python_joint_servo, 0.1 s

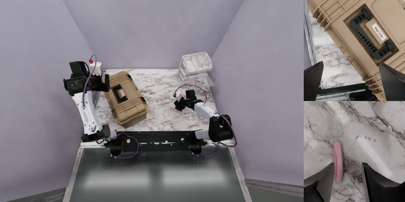R joints 10 77 39 -18 -25 -36, 286 -199 58, 43 51 -75, 80 -60 5, 42. L joints 17 80 118 -85 19 19, 269 339 371, 70 -12 -71, -17 -99 0, 86. Camera -173 42 953, 49 -2 -87, -2 -100 1
right.servo_j([0.175, 1.337, 0.686, -0.316, -0.433, -0.636])
right.gripper.move(0.042)
left.servo_j([0.291, 1.398, 2.062, -1.491, 0.333, 0.329])
left.gripper.move(0.086)

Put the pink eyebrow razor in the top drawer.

right.servo_j([0.183, 1.333, 0.659, -0.298, -0.458, -0.619])
left.gripper.move(0.087)
